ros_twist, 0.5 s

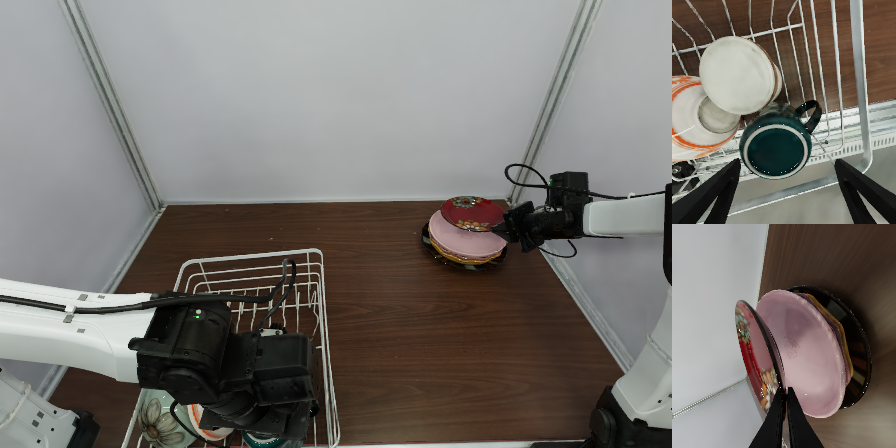R 465 -382 116, 69 37 -63, -54 -32 -78, 5. L 40 107 136, 19 -14 -97, -16 -98 11, 92. Camera -170 11 657, 77 0 -63, -1 -100 -1

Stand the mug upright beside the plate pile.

right_twist: {linear: {x: 0.000, y: 0.000, z: -0.001}, angular: {x: 0.01, y: 0.00, z: 0.00}}
right_gripper: {position: 0.000}
left_twist: {linear: {x: -0.002, y: -0.001, z: 0.000}, angular: {x: -0.01, y: 0.00, z: 0.00}}
left_gripper: {position: 0.093}
